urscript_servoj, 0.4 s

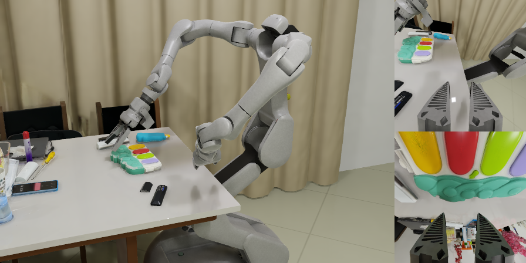R joints 16 -51 -133 -105 -61 1 34, 676 -196 85, 68 10 -72, -12 99 3, 94. L joints -22 58 153 -89 -61 -24 -58, 364 146 87, -26 -72 -64, -97 18 18, 65. Camera 969 1680 827, -33 -88 -34, -94 35 0
servoj([0.2797, -0.8932, -2.3184, -1.8298, -1.0672, 0.0108, 0.5899]) # right
rq_move(56) # right
servoj([-0.3834, 1.0202, 2.6760, -1.5503, -1.0728, -0.4145, -1.0210]) # left
rq_move(117) # left

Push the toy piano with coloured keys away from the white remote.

servoj([0.2953, -0.9029, -2.3386, -1.8010, -1.1112, 0.0456, 0.5350]) # right
rq_move(52) # right
servoj([-0.3785, 1.0053, 2.6740, -1.5472, -1.1052, -0.3835, -1.0323]) # left
rq_move(116) # left
